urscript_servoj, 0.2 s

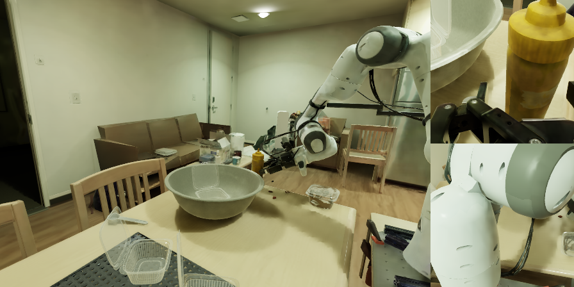R joints -31 26 -1 -128 114 128 28, 598 -202 105, 85 32 -42, 35 -94 0, 88. Camera 229 747 463, 54 -81 -23, -83 -56 2
servoj([-0.5391, 0.4502, -0.0117, -2.2365, 1.9897, 2.2353, 0.4874])
rq_move(0)

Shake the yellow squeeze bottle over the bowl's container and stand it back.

servoj([-0.5288, 0.5056, -0.0055, -2.1841, 2.0099, 2.2430, 0.4751])
